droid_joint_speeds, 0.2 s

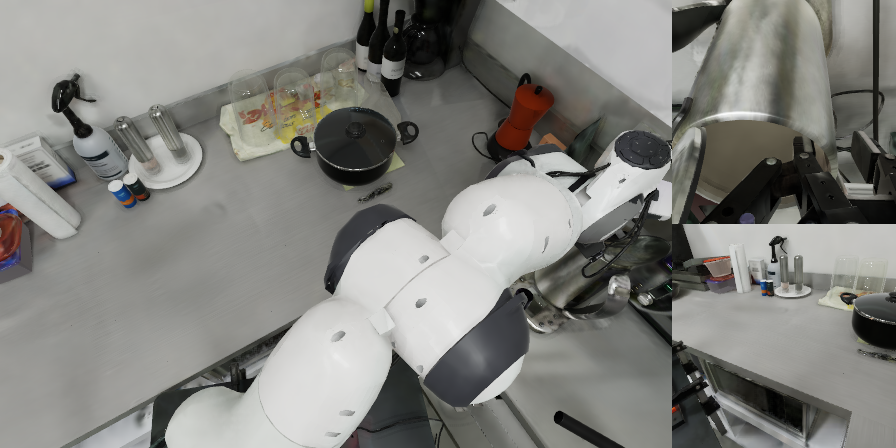R joints -54 38 -12 -86 3 145 10, 350 -722 231, 10 -35 -93, 96 27 0, 34. Camera 21 -120 971, 49 -7 -87, -15 -99 -1

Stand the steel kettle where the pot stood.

[0.00, 0.00, 0.00, -0.01, 0.01, 0.02, -0.02, 1.00]
